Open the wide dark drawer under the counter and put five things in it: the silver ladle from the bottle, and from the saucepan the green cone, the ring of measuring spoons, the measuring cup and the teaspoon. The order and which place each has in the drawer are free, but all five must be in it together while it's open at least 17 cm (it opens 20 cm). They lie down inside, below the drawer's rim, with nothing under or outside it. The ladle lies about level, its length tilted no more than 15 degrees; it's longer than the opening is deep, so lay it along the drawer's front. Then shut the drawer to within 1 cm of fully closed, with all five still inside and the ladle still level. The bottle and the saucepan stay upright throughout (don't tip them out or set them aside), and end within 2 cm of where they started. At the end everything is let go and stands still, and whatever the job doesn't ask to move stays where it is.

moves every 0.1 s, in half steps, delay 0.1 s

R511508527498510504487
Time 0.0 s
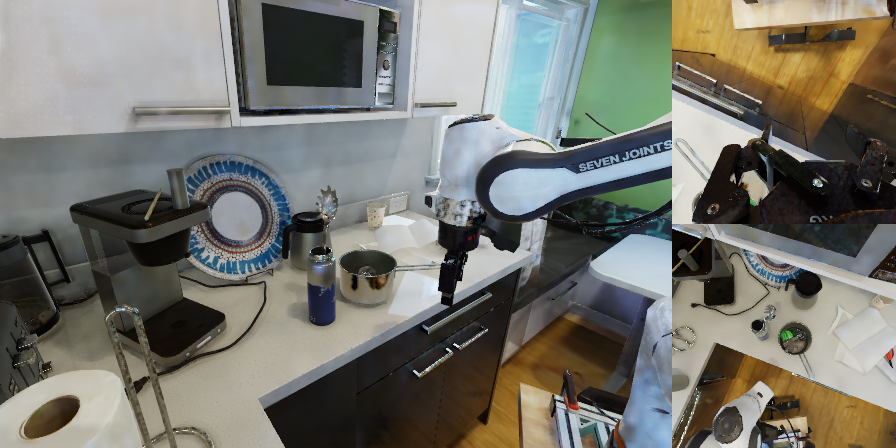C521 R561597394505600507450509414088e653509320

R521516553497520507487
R530522578496530508490
R535528592495534511487
R534530598495536511487
R531528597495538511487
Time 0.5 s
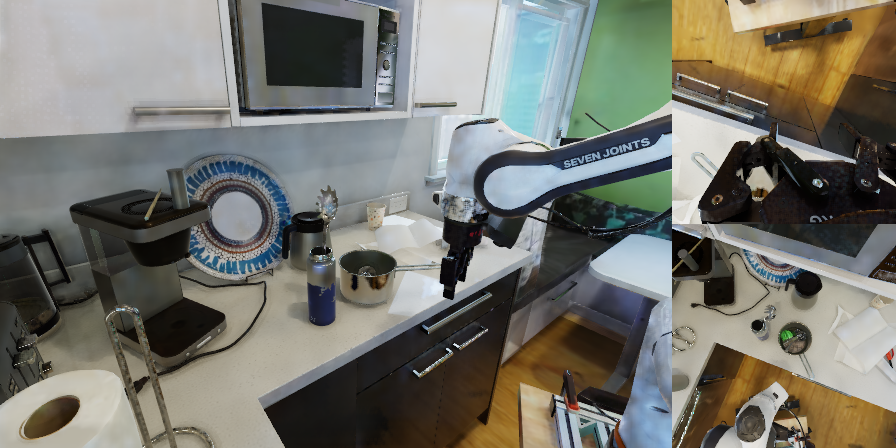C521 R566599403502600504439504421070e651508321

R528526597495538511488
R526524598495538511491
R525524596493540514485
R527526595491540516492
R533532593491542518485
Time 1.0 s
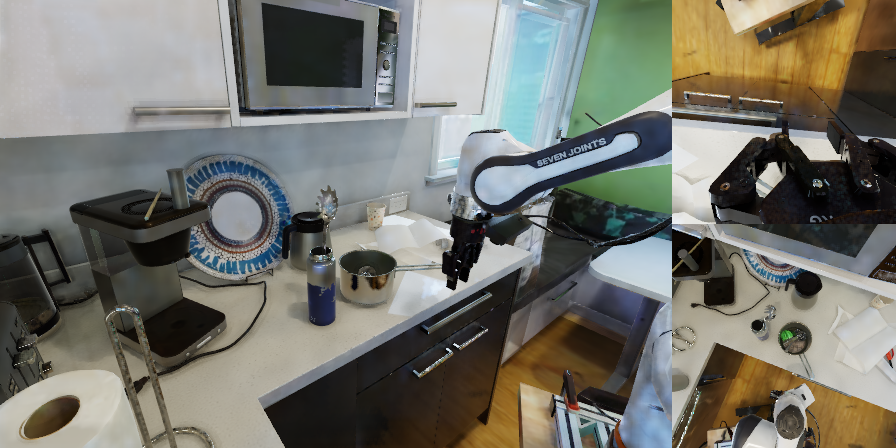C521 R573605419495600501423497436048e645505326

R535534592492542520492
R540538589491542523487
R543540587491542526494
R547542582490542528495
R550544582491540530500
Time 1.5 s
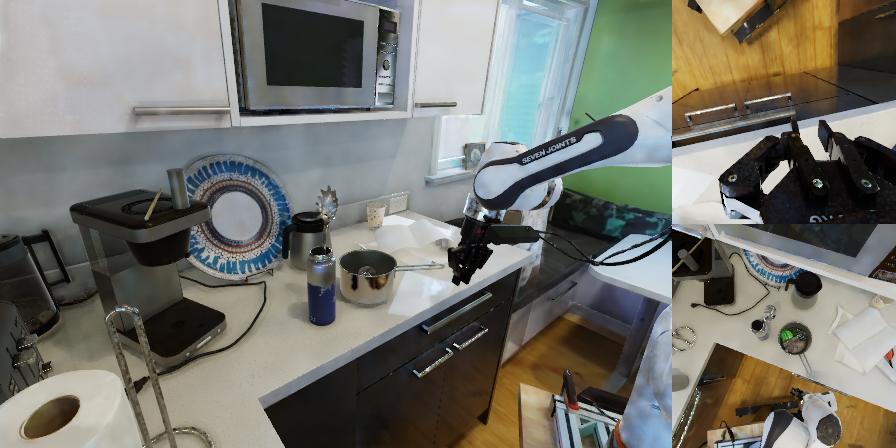C521 R581612433481598498410482460030e641504334

R553546580492540532500
R556548578492540532500
R557552575492540532500
R559554574492540532500
R558554572495540532500
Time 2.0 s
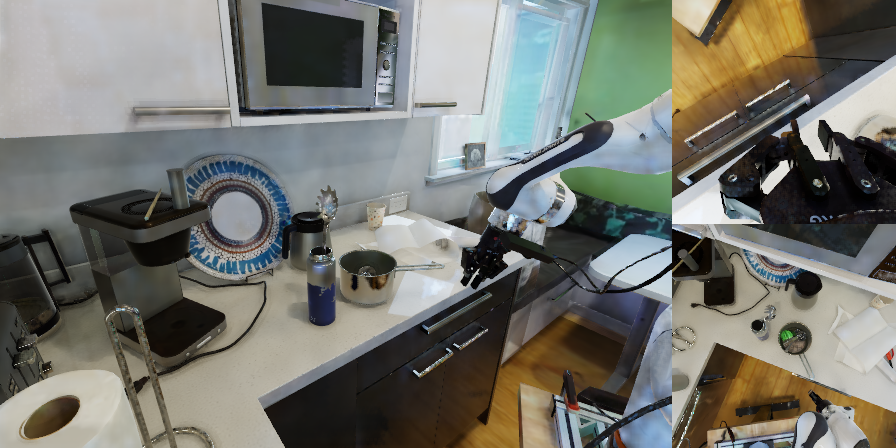C521 R592621443460591499409460487030e638504342

R558556572495540532500
R561558570494540530500
R561558567494538530500
R561558567492536532500
R564558568492536532500
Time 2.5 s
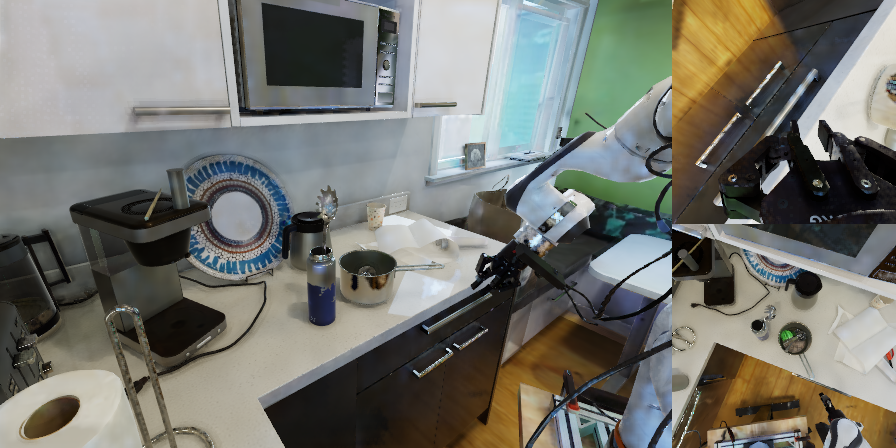C521 R603631452440579508422439515030e629505355

R567562568492536532500
R570564566492536532500
R553550554496526522500
R548548550496522519500
R537540548497520521500
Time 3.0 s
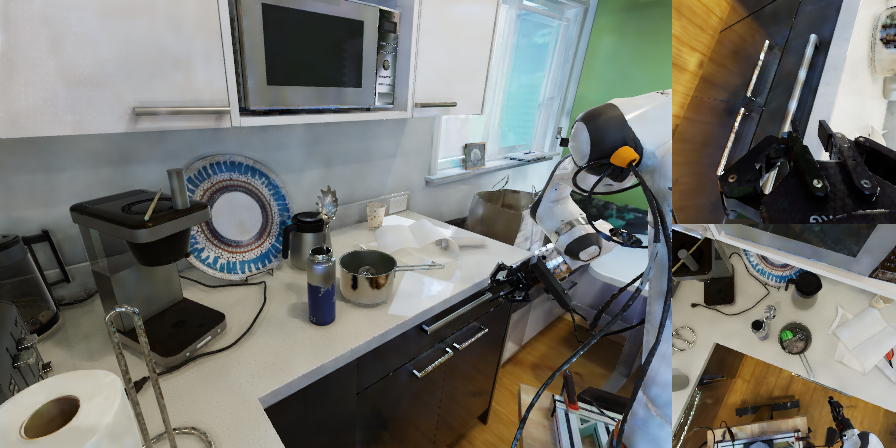C521 R614641460429567520441427535030e618512373

R533534546497520521500
R528528539499516517500
R528524534500514514500
R521518532500512514500
R518514531502510513500
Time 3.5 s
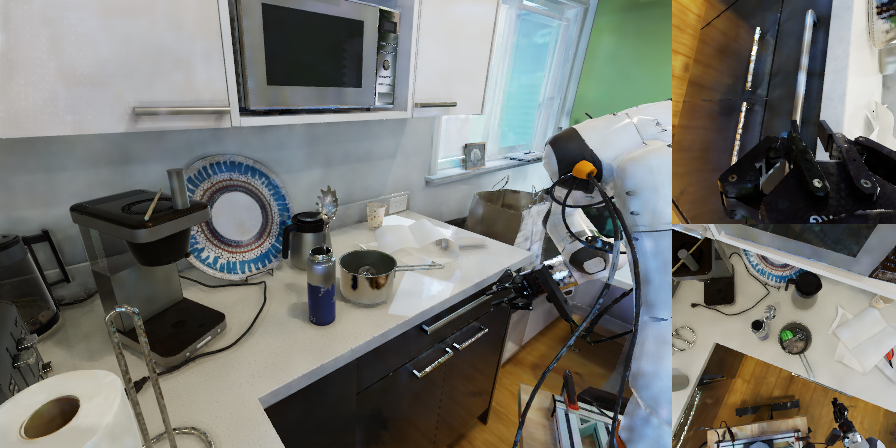C521 R619646464425560527454423544030e616519384

R517514529501510512500
R516512528501508512500
R515512526501508512500
R515510526501508512500
R515510526501508509500
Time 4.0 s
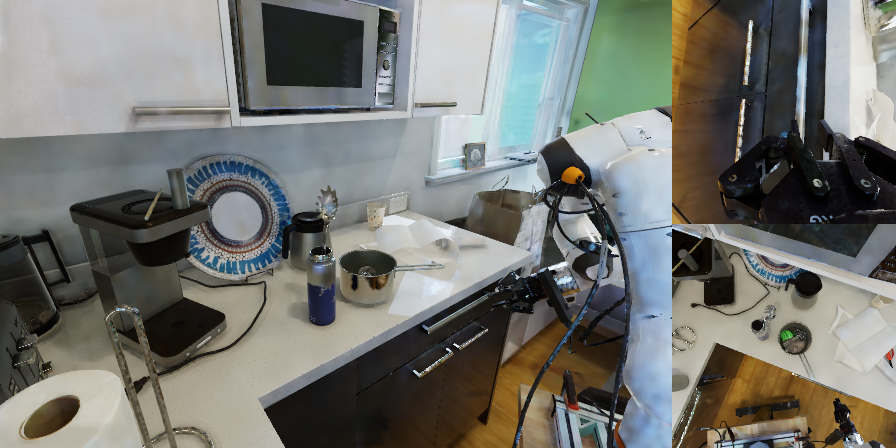C521 R622649466423556531461421547030e617522389

R510506522500506507500
R506502520502504506500
R502498518
R502496518
R502496518
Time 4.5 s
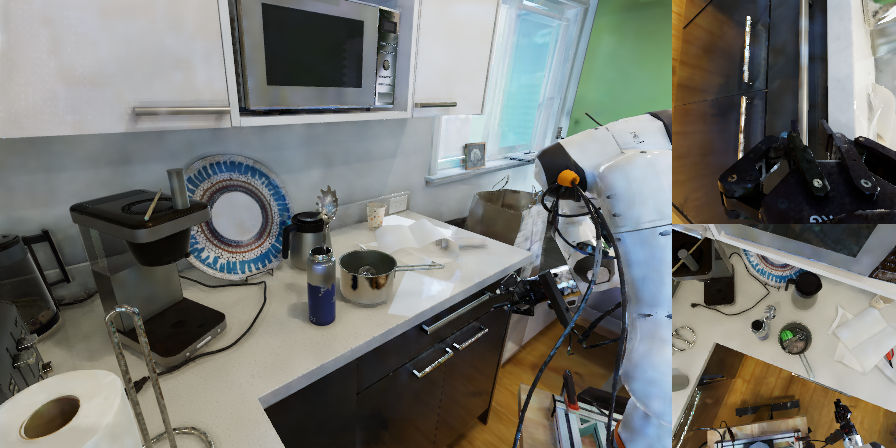C521 R623651467423555532464420548030e617524391

R502496518
R503498512
R503500508
R501500504
hold
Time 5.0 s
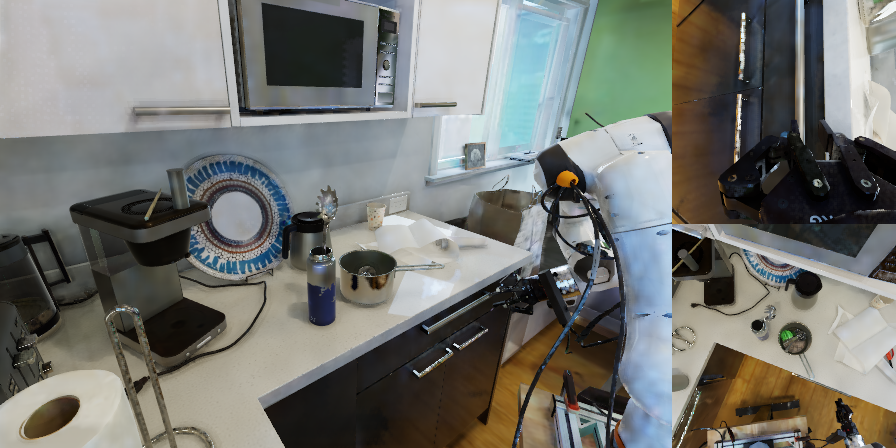C521 R624650469422553534466419548030e618525392

hold
hold
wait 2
R481516508
R462532515
R445548522
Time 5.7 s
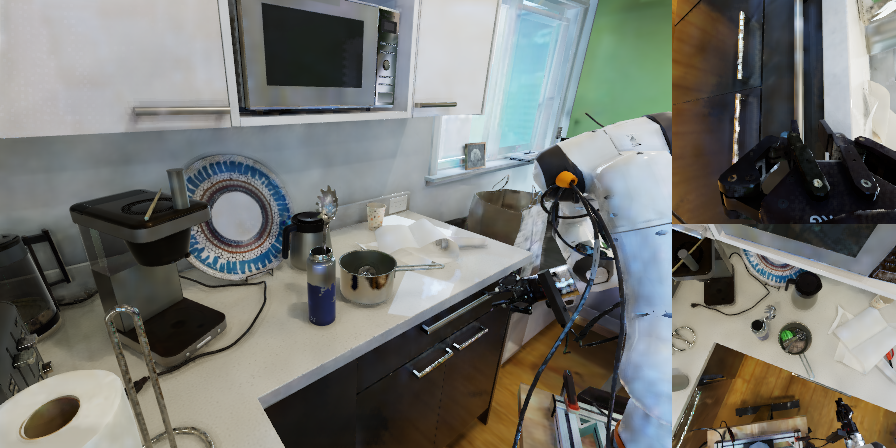C521 R622650470422552534467419547030e618526392

R437560525
R452554522498498494500
R468544517499498491500
R486530512501500490500
R497518509502500492500
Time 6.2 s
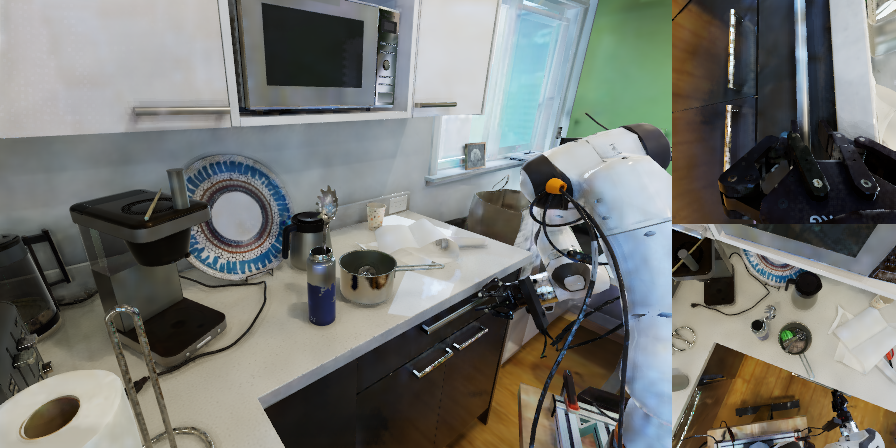C521 R612657473420550533468418548030e614530396

R503512505502500492500
R505508504502500492500
R505508504500500493500
R506508501500500493500
R506510501500500493471
R503508501501500494471
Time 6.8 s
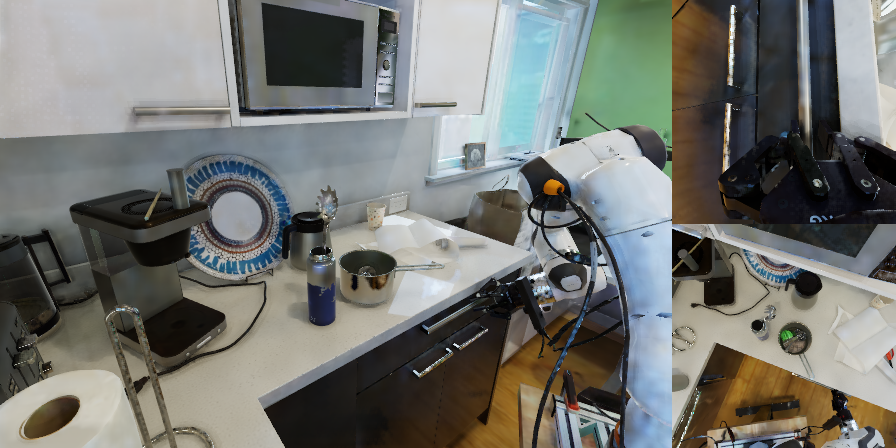C521 R612658474421551533468419548028e614531396

R500506500501500494473
R499504498501500497484
R499504498501500497484
R499504498501500497484
R499504498
R499504498
R499504498
R499504498
R517504475
R533504449
R551504425
R567504402
R579504385
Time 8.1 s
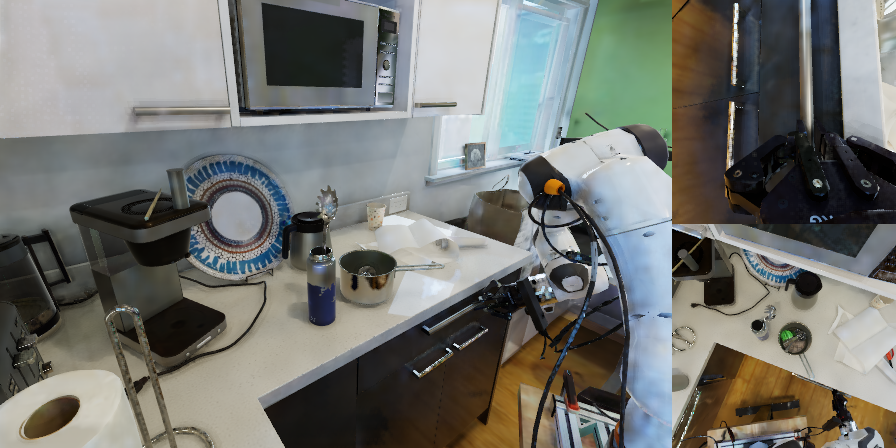C521 R613659473422552534467419548016e614530396

R586504376
R587504375
R585504379
R581504384
R578504386
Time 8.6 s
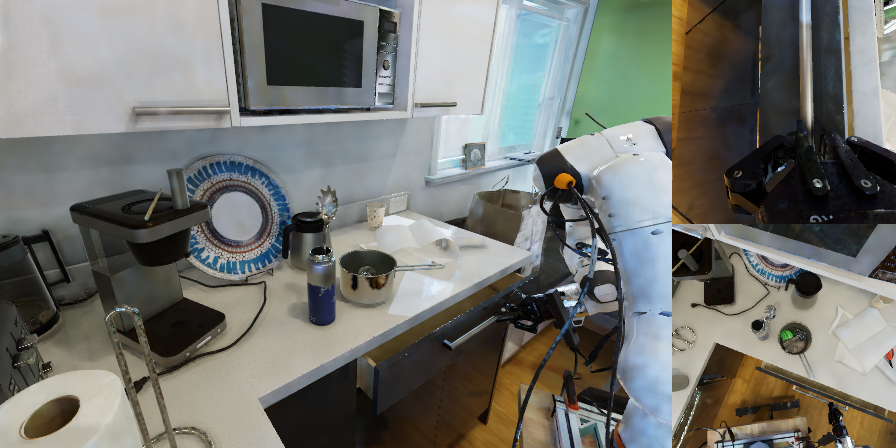C521 R625659457422552534467419548016e620527394

R577504389
R573504394
R559504412
R552504422
R545504434
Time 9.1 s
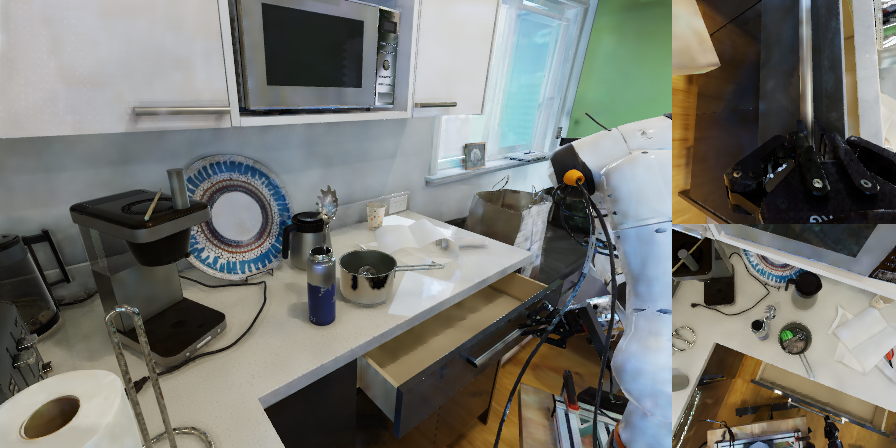C521 R635659442422552534467419548016e625525392

R535504448
R533504449
R532504450
R532504450
R532504450
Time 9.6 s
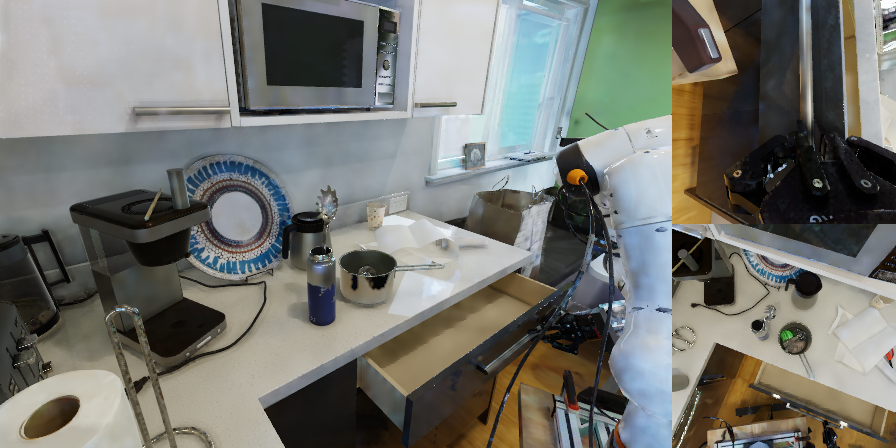C521 R639658437422552534467419548016e628525392

R529504454
R521504467
R513504477
R507504486
R506504487
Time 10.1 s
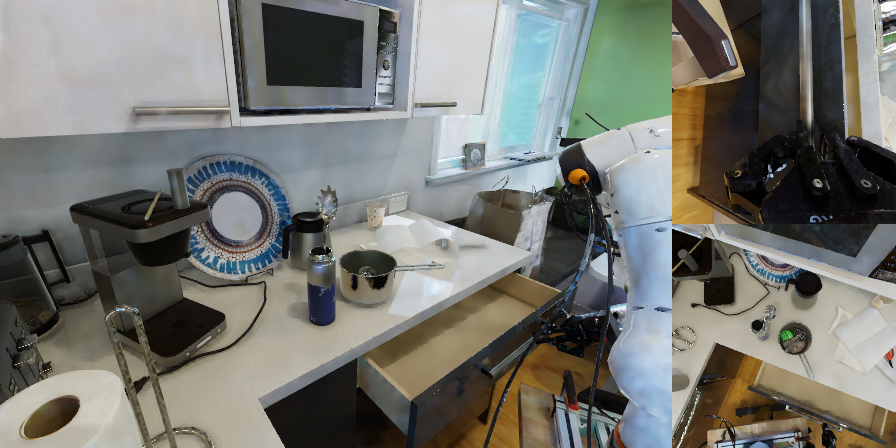C521 R640658435422552534467419548016e629524392

R506504487
R506504487
R506504487
R506504487
R506504487
R506504487
R506504487
R506504487
R506504487
R506504487
R506504487
R506504487
R506504487
R506504487501500497514
R507504488501500497511
R505504489501500497511
R499498491
R498496494
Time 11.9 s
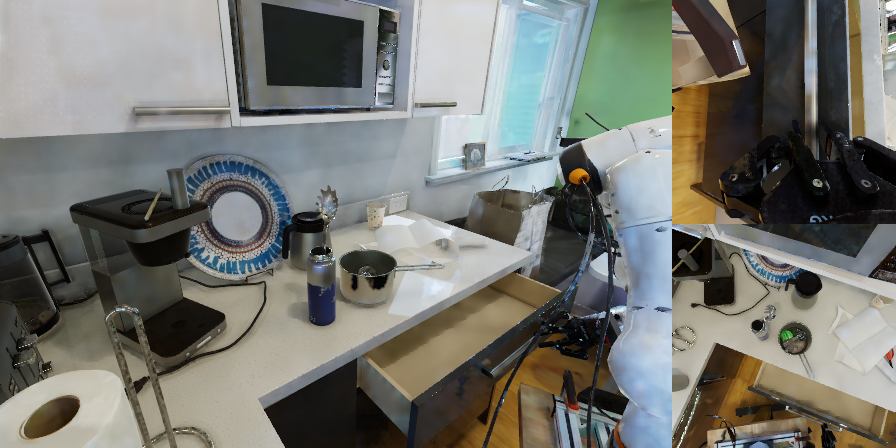C521 R641659434423554534465419548027e629524391

R497496495
R497496495
R497496495
R495496496
R493496497
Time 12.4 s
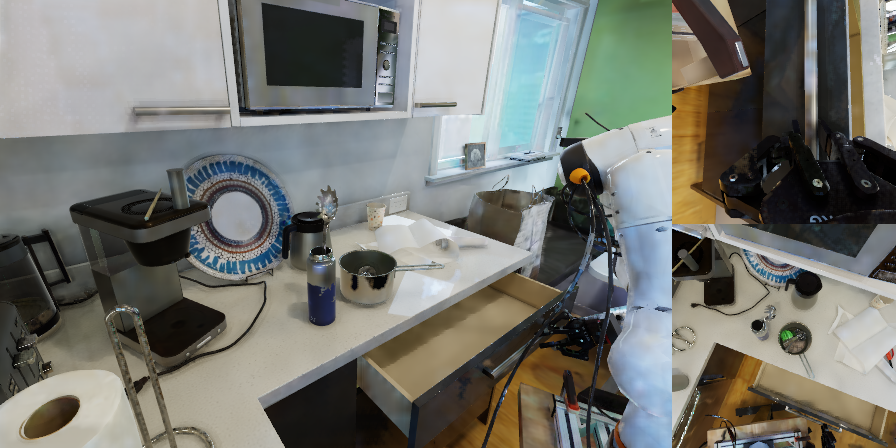C521 R642659434423553534466419548027e630524391

R494496499
R515466490
R537436480
R529392483503498501500
R509354496508498502500
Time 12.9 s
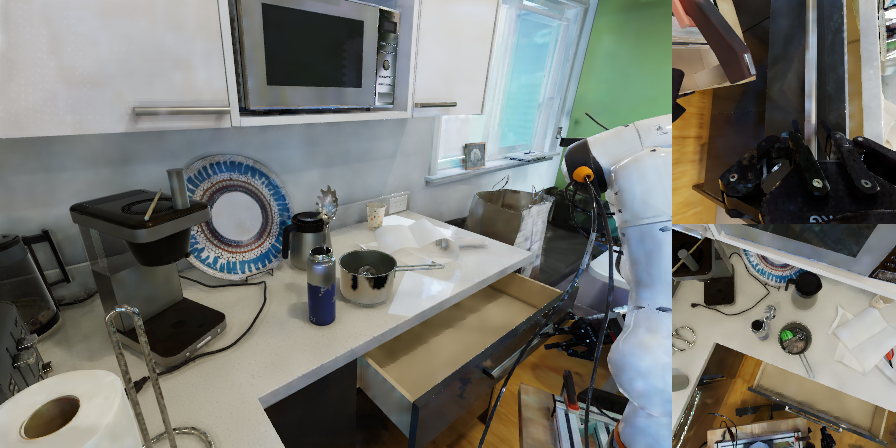C521 R645657430422555531463420547027e631522387

R457354519517492501500
R417370534526486499500
R390396537531482499500
R385416533531482499500
R411436525524488501500
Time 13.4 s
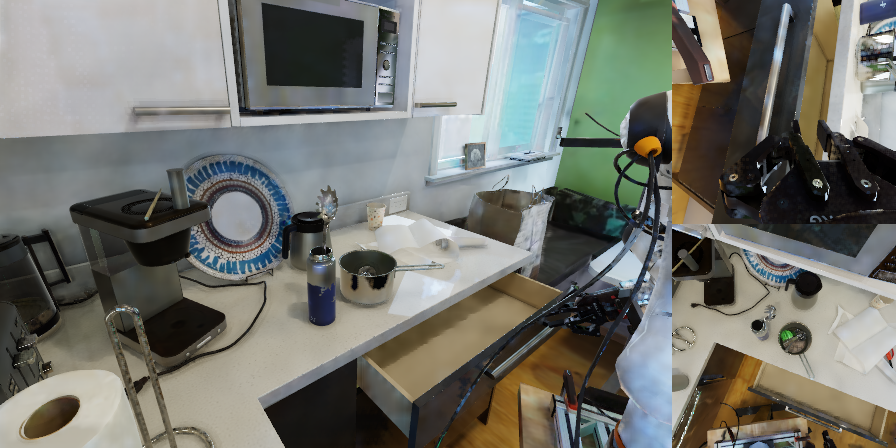C521 R639638430421554530455417533027e634508364

R417440524524486501500
R417440524526484499500
R431450522522486497500
R425448524525484498505
R419446523527482497505
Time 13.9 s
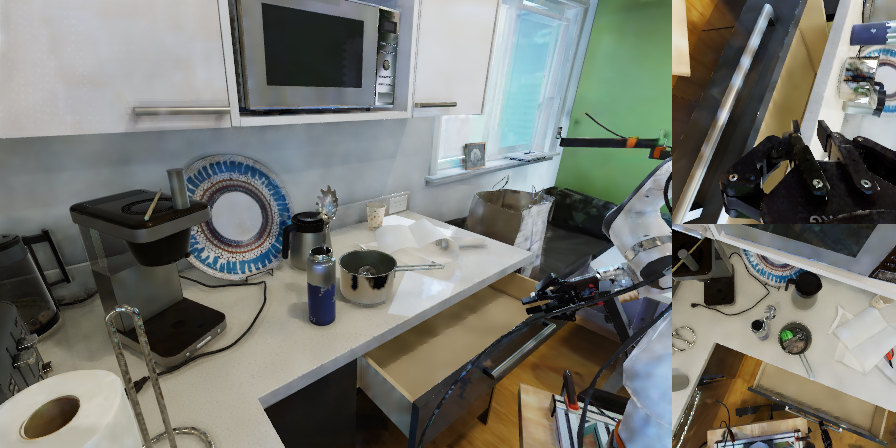C521 R625630432419552528450415515028e640504346

R431454522522486497500
R425452521524484496500
R420448520527482497500
R430456518521484498500
R426452518522484497500
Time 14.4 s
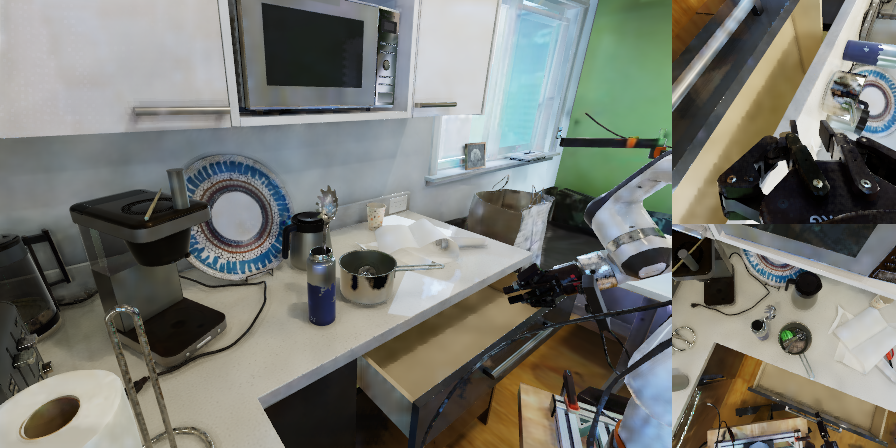C521 R612623435418551526446416496032e643504337

R420450520524484496500
R430458518521486498500
R423454518522486500500
R418450518523484499500
R428456519520488501500
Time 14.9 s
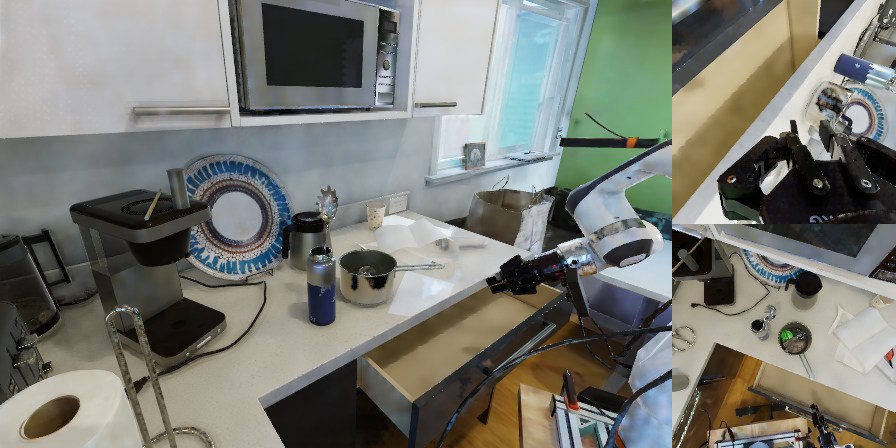C521 R601616436417552523444420478032e646505331

R420452520520488501505
R414450519522486500505
R426456518518490502500
R418454518518488502500
R414450519520488501500
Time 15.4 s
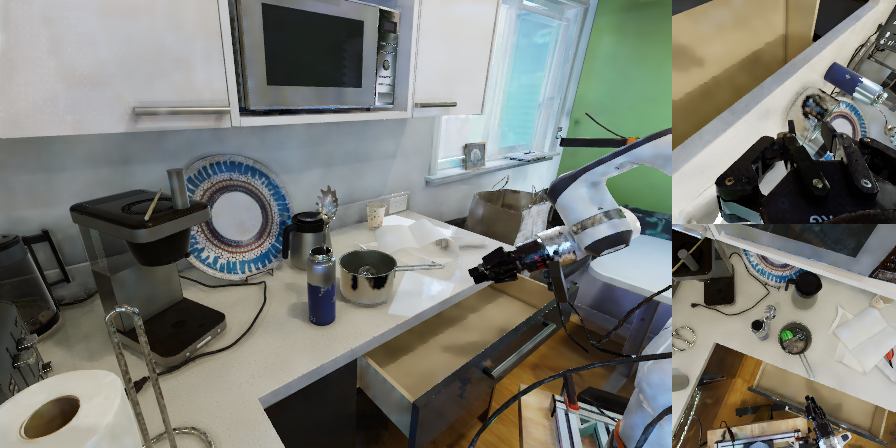C521 R589610437417552520445426461038e647506328

R403444521523486502500
R415450520518488502500
R411446521518488502500
R409446522518488502500
R402442522520486501500
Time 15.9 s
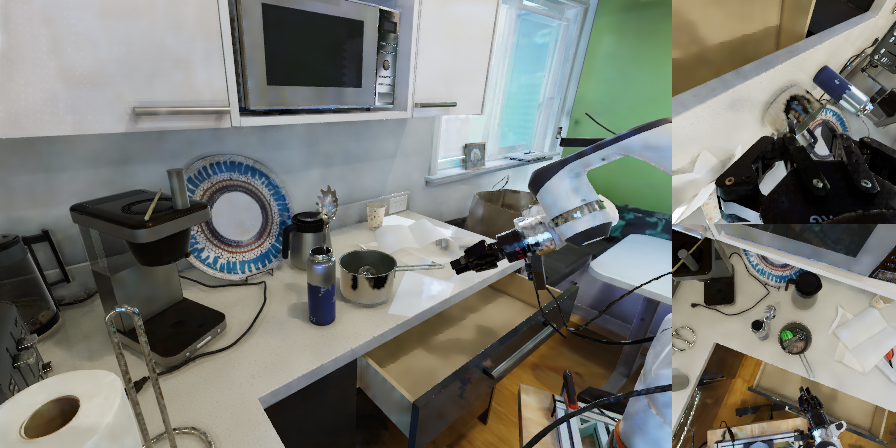C521 R576604437417552518447434446037e648506328

R412448520516488502500
R410448519516488502500
R406446517517488501500
R397444518518486502500
R409450515514488503500
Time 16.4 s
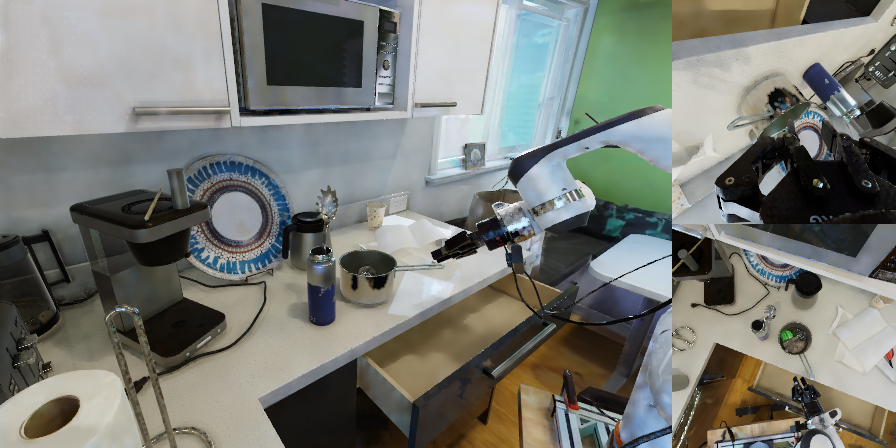C521 R563596438417553516451444433037e647506329

R406450514514488503500
R403452517514488500500
R393450516516488502500
R405458515513490501500
R399460514512488499500
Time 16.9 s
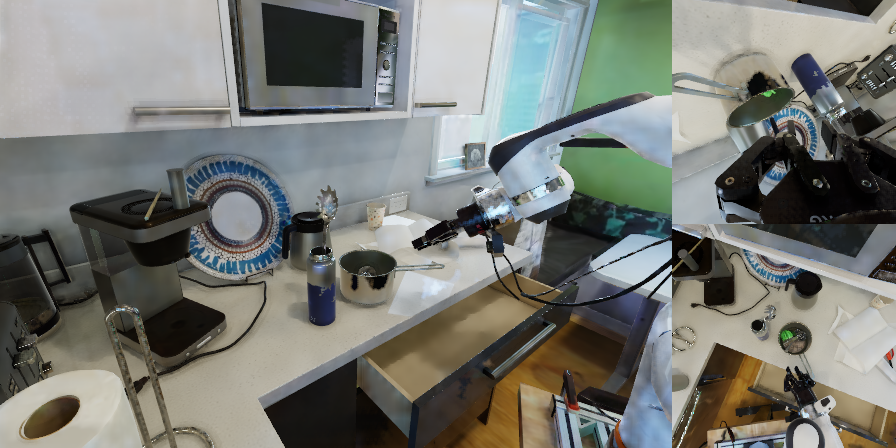C521 R549588438417553515457453423037e646505330

R397460515512488499500
R389454514514486500500
R401462513510488501500
R398462513510488501500
R393462513512488499500
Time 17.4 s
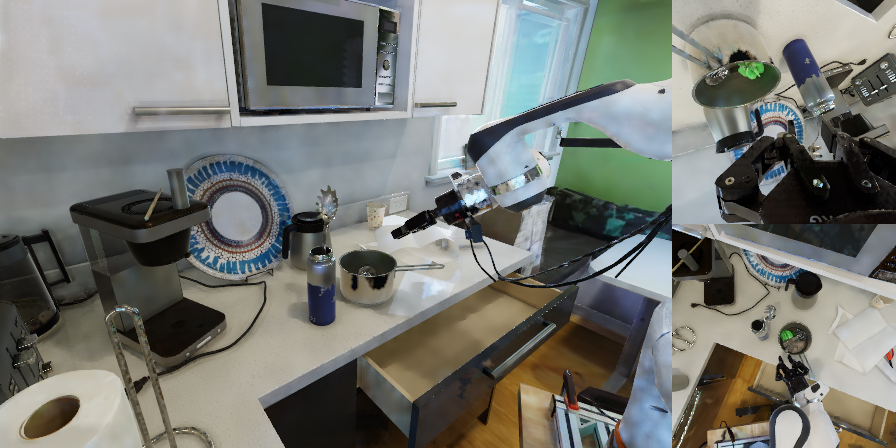C521 R536580437417554513462463415037e642504333

R386458513513486498500
R397464511512488499500
R402472512509488499500
R410480512508490497500
R417486512506492498500
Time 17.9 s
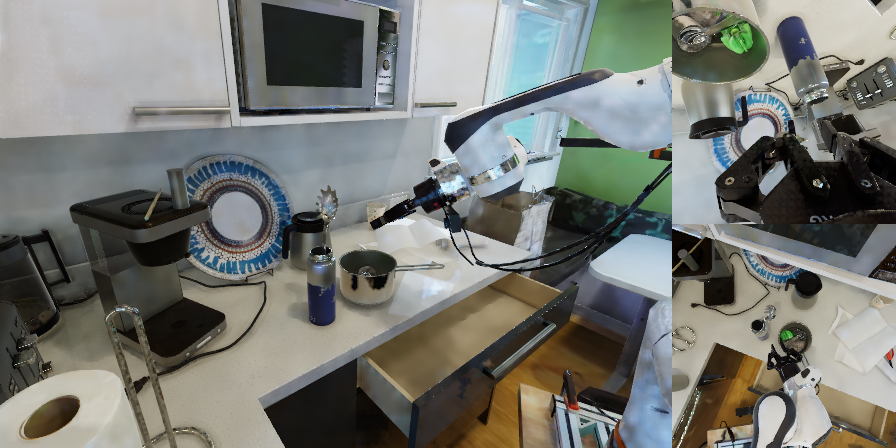C521 R523574438417554512468471410037e637503336

R429490509504494499500
R435500510
R441506508
R441508508
R442508507
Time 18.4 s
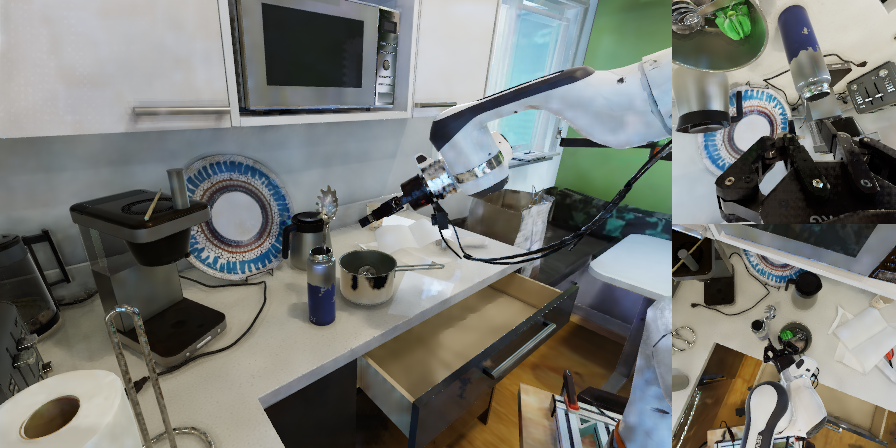C521 R517573439418555512470476408037e632503339

R442506507
R442504507496498505500
R442504507496498505500
R444502506496500505500
R450500504494500506500
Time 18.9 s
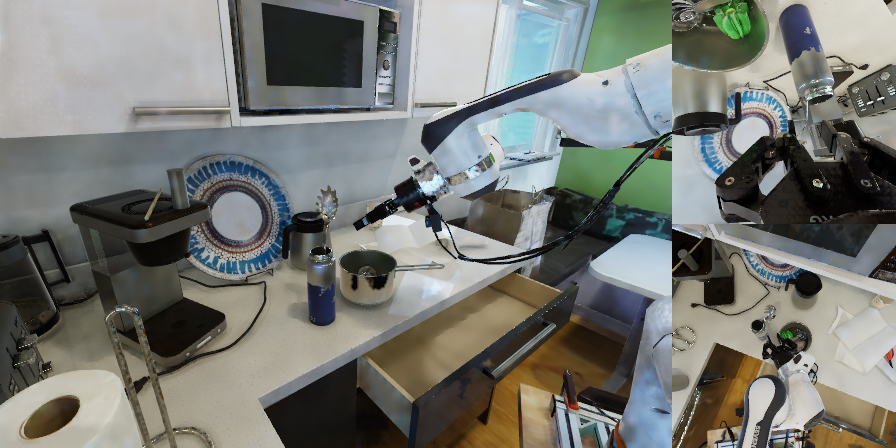C521 R513575439418556511471477407037e630503341

R453498502494500506500
R458496502494500506500
R460494500496500508500
R460494500496500508500
R460494500496500508500
